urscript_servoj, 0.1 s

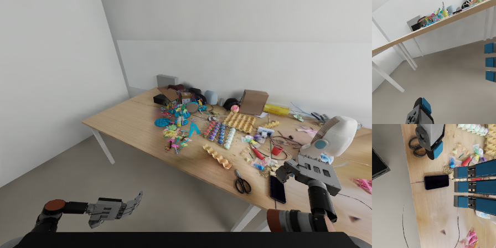R joints 93 -113 59 113 -88 -68 -136, 423 -464 211, 0 -1 -100, -33 94 0, 42, tips -99 -62 138, -103 -117 138, -78 -135 135, -51 -150 132. L joints -80 -76 -121 74 -68 -101 8, 457 433 -93, 88 28 -38, 28 -96 -5, 144, tips -104 36 147, -157 205 127, -127 221 126, -94 234 127. Torso joints 504. Base. Camera 123 1 729, 81 0 -58, 0 -100 0
servoj([1.6154, -1.9662, 1.0214, 1.9774, -1.5295, -1.1939, -2.3823]) # right
rq_move(179) # right
set_thumb([-0.099, -0.062, 0.138]) # right
set_index([-0.103, -0.117, 0.138]) # right
set_middle([-0.078, -0.135, 0.135]) # right
set_ring([-0.051, -0.150, 0.132]) # right
servoj([-1.3935, -1.3267, -2.1168, 1.2890, -1.1860, -1.7552, 0.1403]) # left
rq_move(1) # left
set_thumb([-0.104, 0.036, 0.147]) # left
set_index([-0.157, 0.205, 0.127]) # left
set_middle([-0.127, 0.221, 0.126]) # left
set_ring([-0.094, 0.234, 0.127]) # left
set_torso([0.504])
set_base([0.000, 0.000, 0.0000])

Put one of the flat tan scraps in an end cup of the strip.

rq_move(178) # right
set_thumb([-0.099, -0.063, 0.138]) # right
set_index([-0.103, -0.116, 0.138]) # right
set_ring([-0.095, 0.235, 0.127]) # left
set_base([0.010, -0.002, 0.0180])
